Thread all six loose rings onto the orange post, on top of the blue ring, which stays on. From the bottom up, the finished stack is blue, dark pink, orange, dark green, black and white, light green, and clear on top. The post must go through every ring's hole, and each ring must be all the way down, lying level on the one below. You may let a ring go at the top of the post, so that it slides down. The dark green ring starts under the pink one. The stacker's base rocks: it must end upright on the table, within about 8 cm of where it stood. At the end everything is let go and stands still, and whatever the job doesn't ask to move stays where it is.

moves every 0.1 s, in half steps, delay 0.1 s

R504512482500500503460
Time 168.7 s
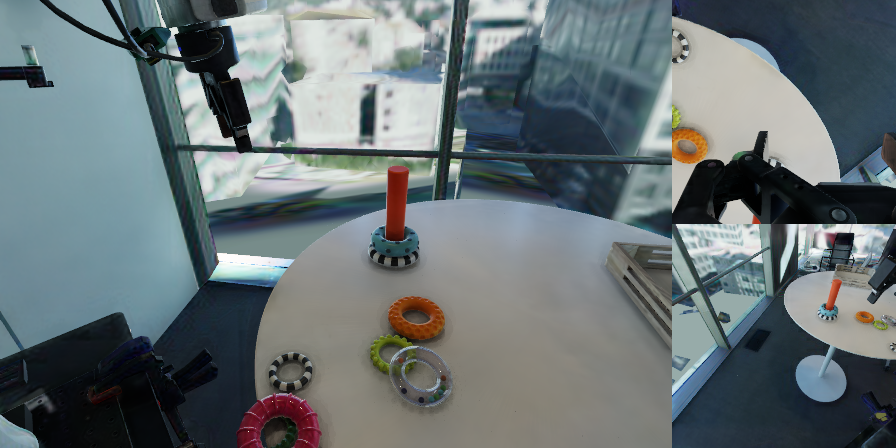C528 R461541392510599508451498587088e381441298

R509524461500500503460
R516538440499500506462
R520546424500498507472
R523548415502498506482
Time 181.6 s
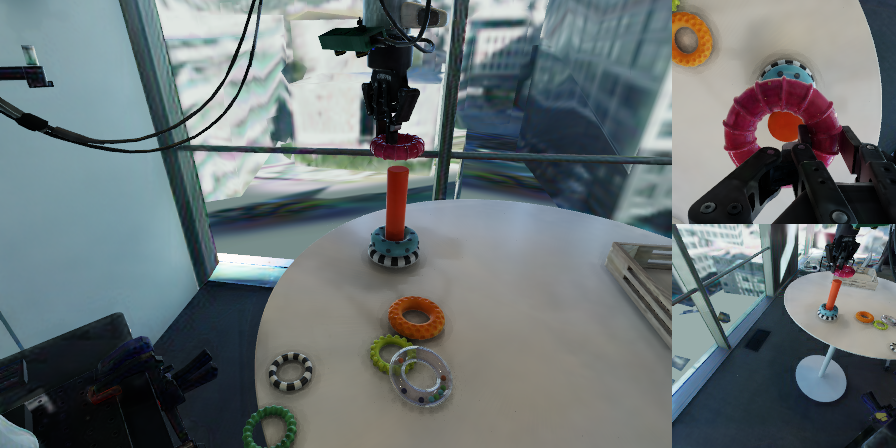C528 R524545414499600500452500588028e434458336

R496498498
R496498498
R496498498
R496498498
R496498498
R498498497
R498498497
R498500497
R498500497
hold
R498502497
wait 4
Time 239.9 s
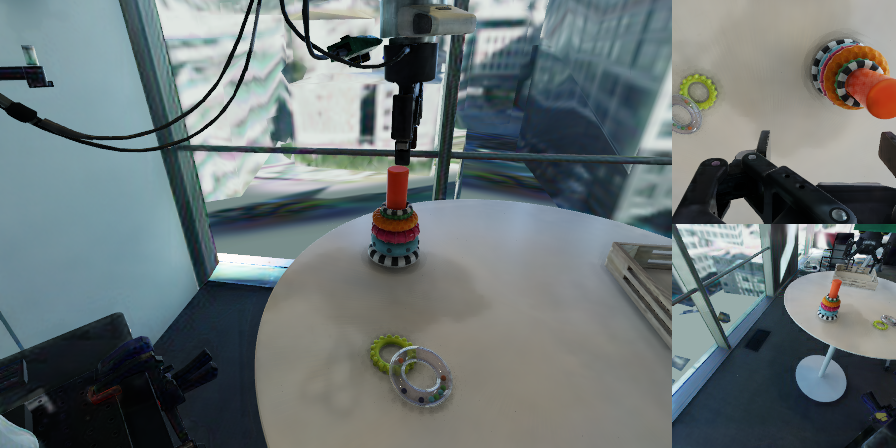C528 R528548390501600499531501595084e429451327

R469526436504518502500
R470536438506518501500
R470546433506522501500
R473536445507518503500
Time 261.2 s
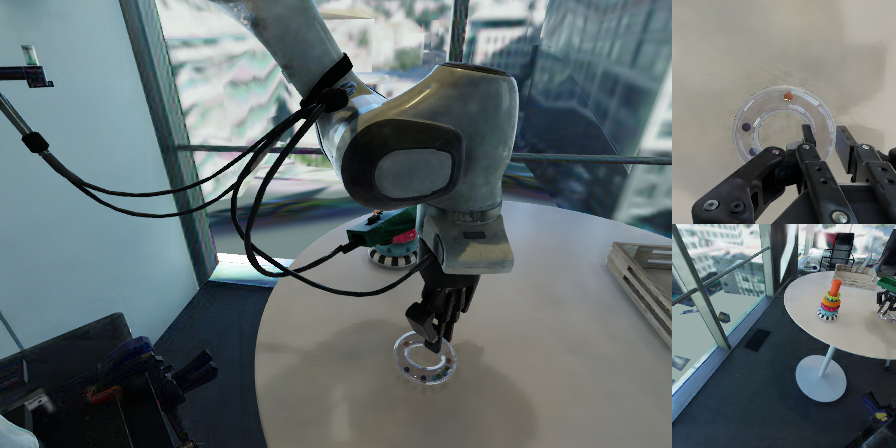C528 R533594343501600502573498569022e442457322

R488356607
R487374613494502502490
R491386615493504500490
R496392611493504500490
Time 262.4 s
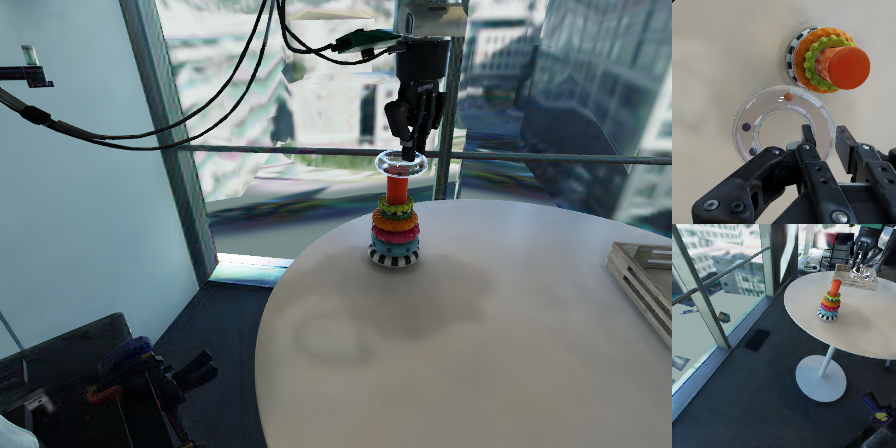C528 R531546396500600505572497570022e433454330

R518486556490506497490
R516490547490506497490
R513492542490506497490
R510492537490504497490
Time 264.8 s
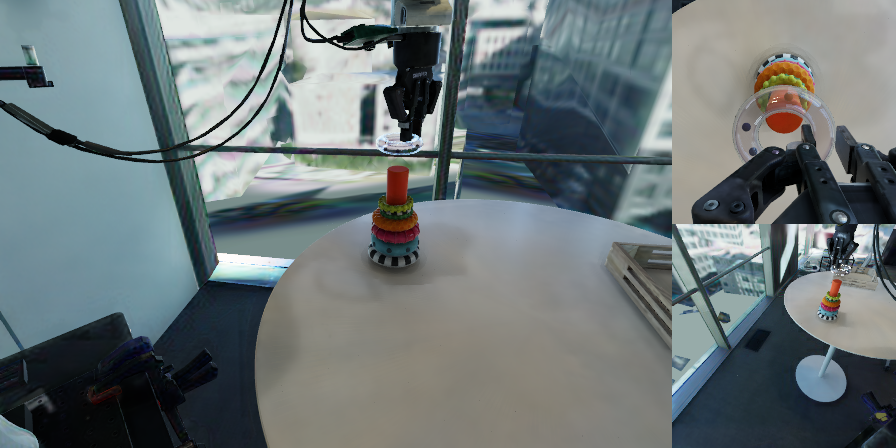C528 R534545415500600501573499568022e440465341

hold
R499518498
R500538497
R500550497
R502556499
R500544500
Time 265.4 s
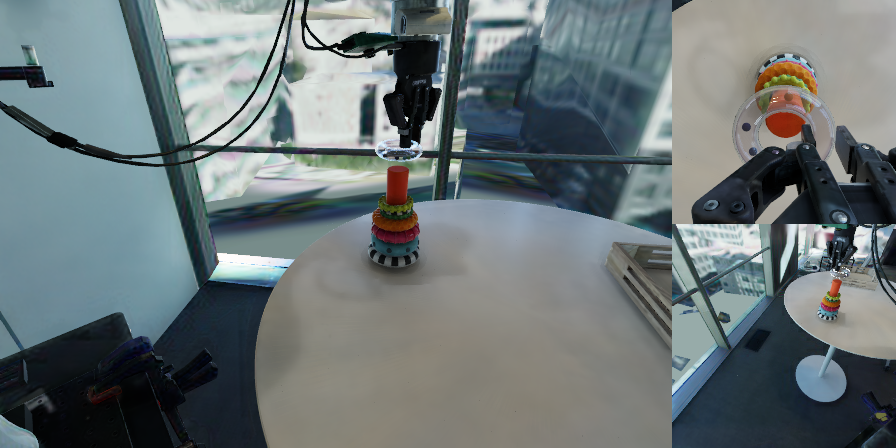C528 R534549414499600500573500568022e440465342

R500530500
R500514500
R498504501
R497502500
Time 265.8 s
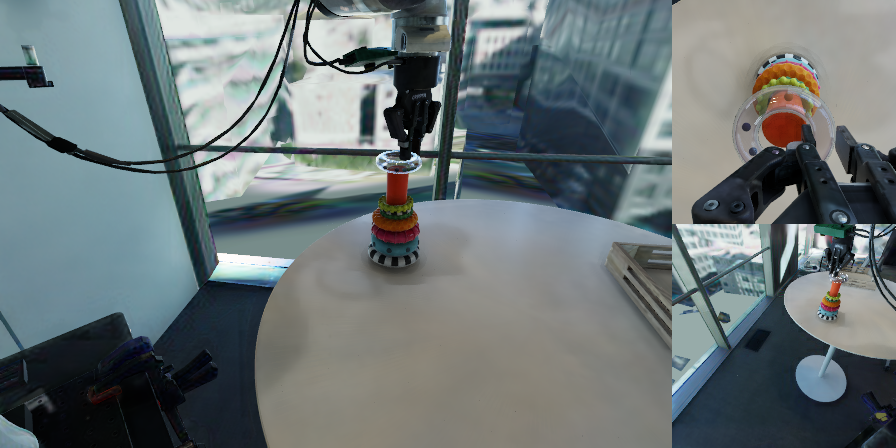C528 R534553414499600499573501568022e441467342

hold
hold
R496500498
R495506496
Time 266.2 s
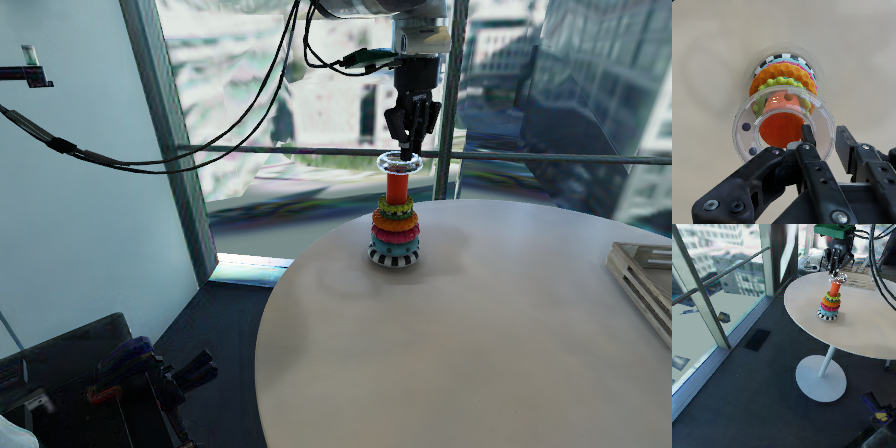C528 R535554415500600500573500568022e441466342

R493510497
R493512497
R494514499
R494508499
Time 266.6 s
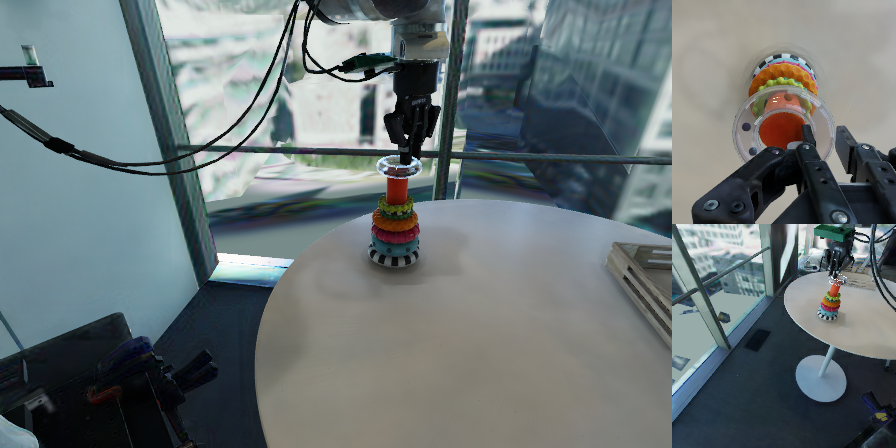C528 R534556414501600501574499568022e441466342

R497504500
R497502500500500500514
R497502500500500500512
R497502500500500500512
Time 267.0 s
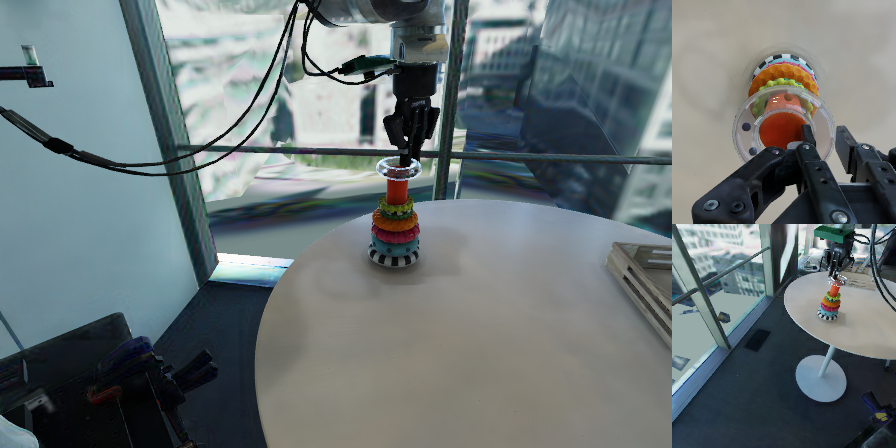C528 R534556414501600501574499568026e441466342

R496502498
hold
hold
hold
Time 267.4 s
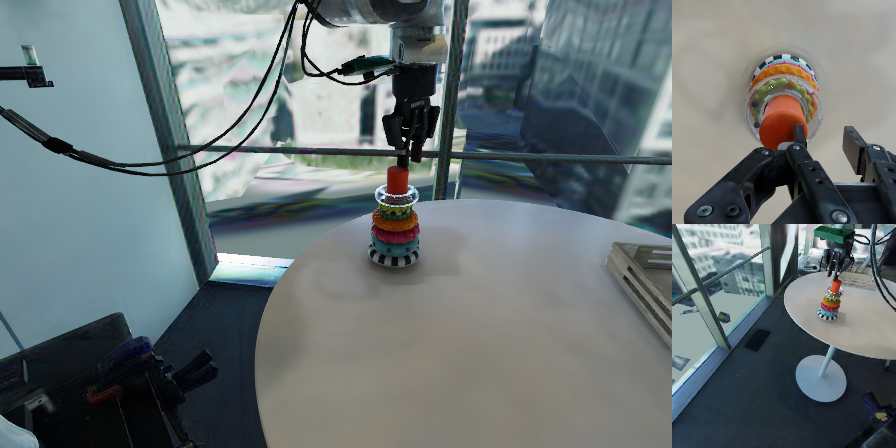C528 R534556414501600501573499568034e441466342

hold
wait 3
R500482500
R500464500
R500430500500500500540
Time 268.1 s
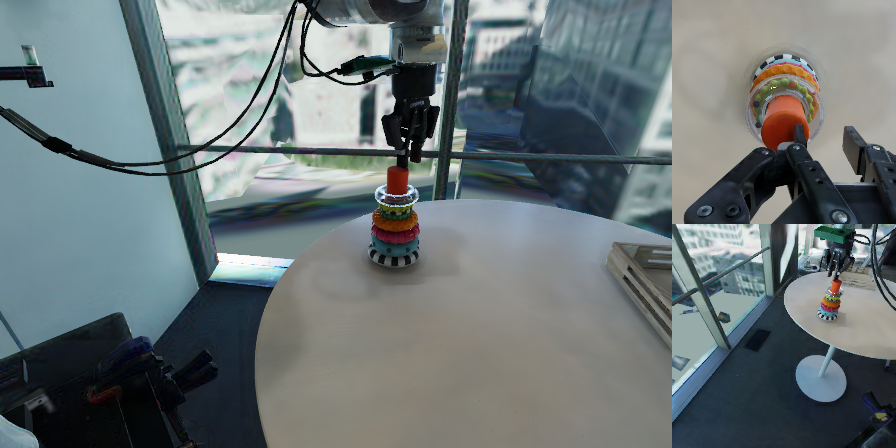C528 R534556414501600501573499568034e440465342

R500398500498500501540
R500376500498500501540
R501368502498500501540
R503406500498500501532
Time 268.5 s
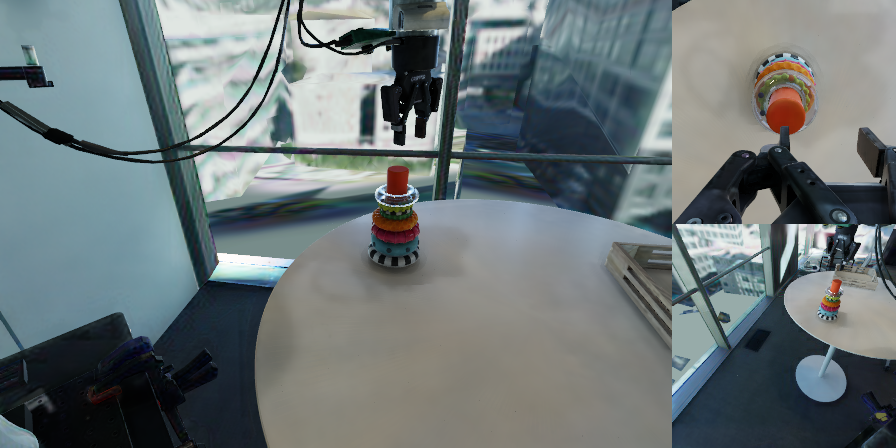C528 R534543414501600501573498568061e439463340

R504446502498500501522
R506482501497500502513
R506500501
R507502503
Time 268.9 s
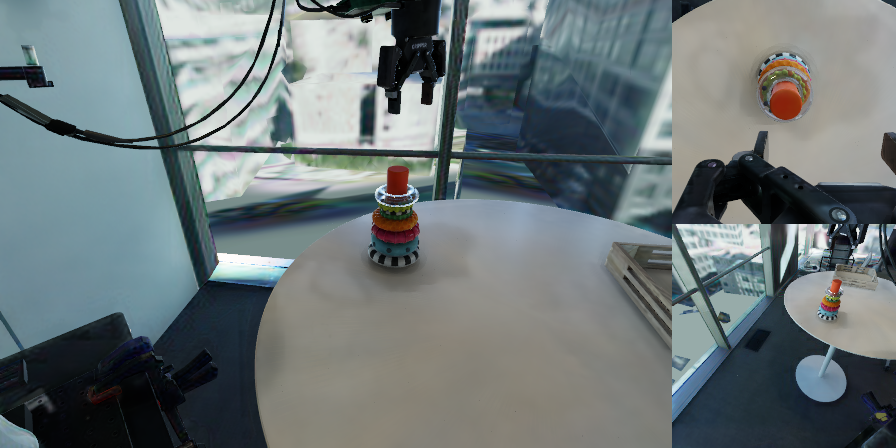C528 R533534414502600502573498568087e438462339

R507500503
R511498505
R511498505
R508498504
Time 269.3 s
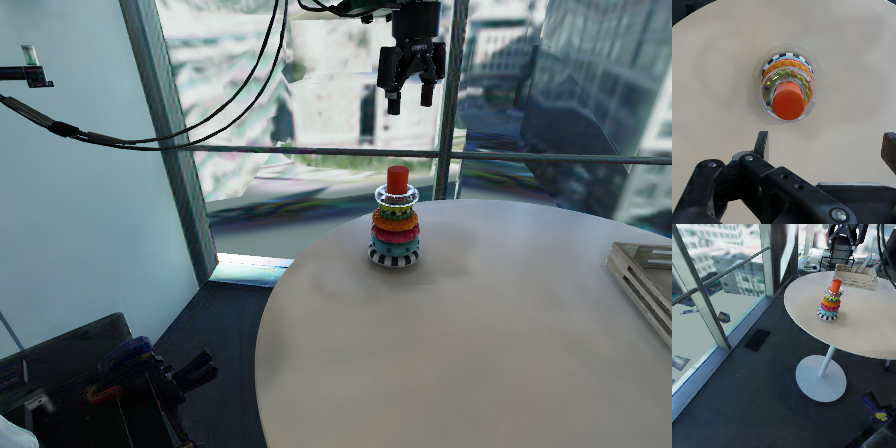C528 R533534414500600501573499568087e438463340

R506498501
hold
hold
hold
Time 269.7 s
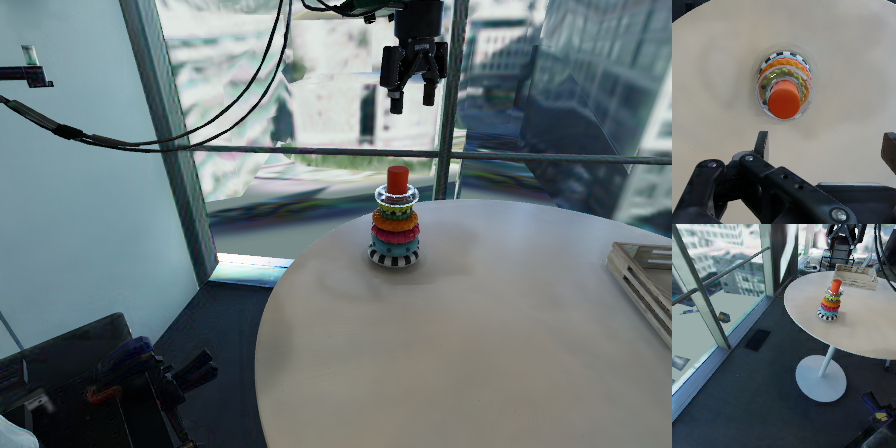C528 R534534415501600500573499568087e439464341

hold
hold
hold
hold
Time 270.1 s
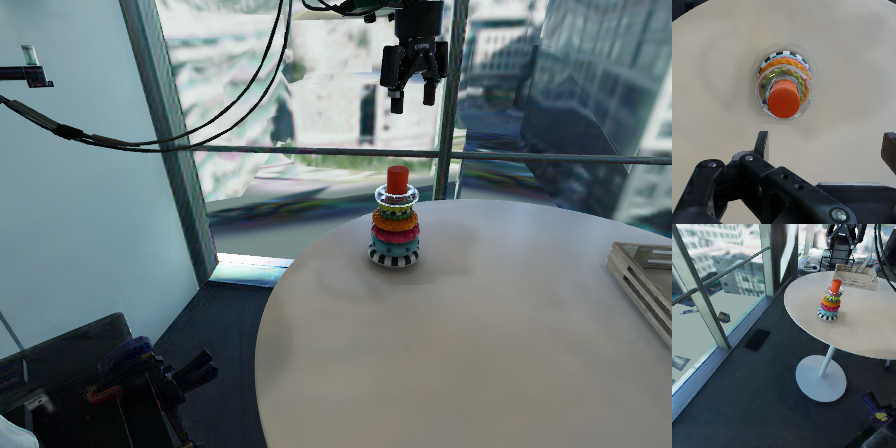C528 R534534415501600500573499568087e439464341

hold
hold
hold
hold
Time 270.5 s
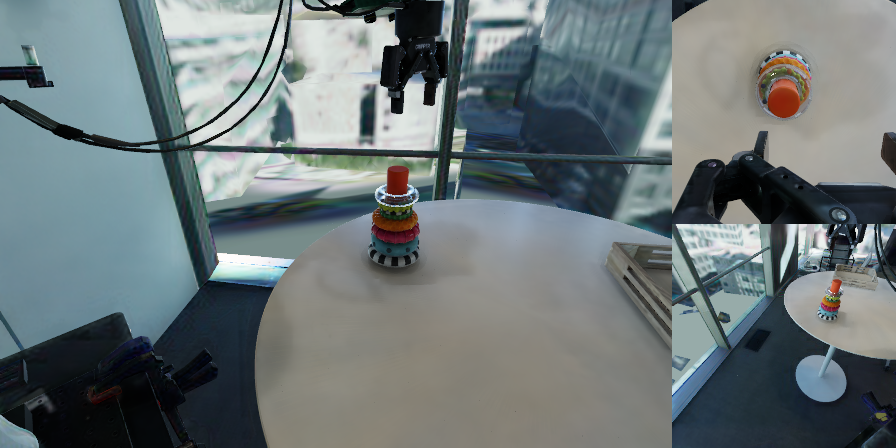C528 R534534414501600500573499568087e439464341

hold
hold
hold
hold
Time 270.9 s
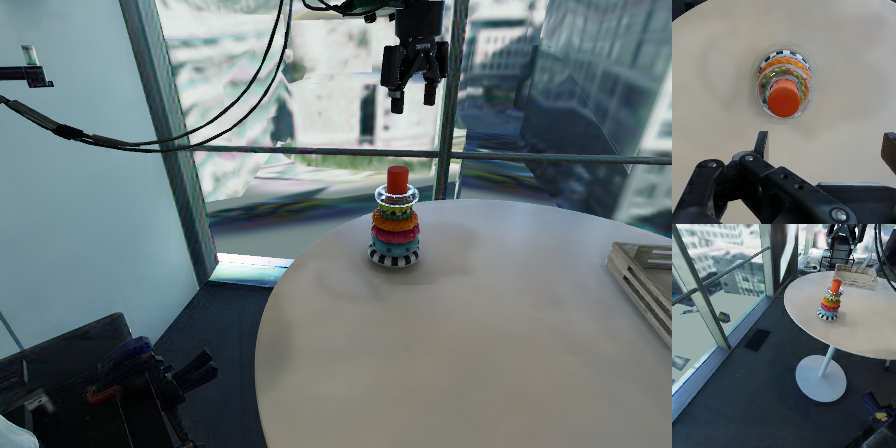C528 R534534414501600500573499568087e439464341

done
